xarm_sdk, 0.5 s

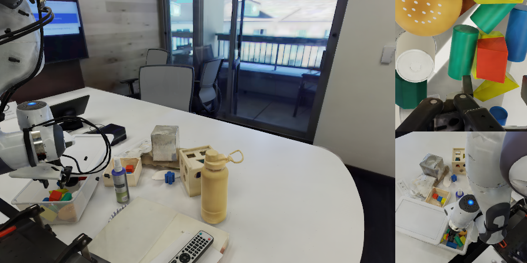R 349 257 100, 8 26 -96, -59 79 16, 49. Camera 7 -536 648, 78 45 -44, 50 -87 -1
arm.set_servo_cartesian([348.5, 257.0, 100.1, 170.5, 12.5, -145.2])
arm.set_gripper_position(472)

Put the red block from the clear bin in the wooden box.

arm.set_servo_cartesian([345.5, 267.5, 50.4, 170.2, 12.7, -144.9])
arm.set_gripper_position(466)
